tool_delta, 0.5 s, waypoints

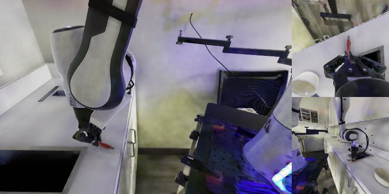R -164 379 325, -1 100 1, -40 0 -92, 11. Camera 412, 0 53 85, 100 0 0

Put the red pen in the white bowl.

R425414404507472521489
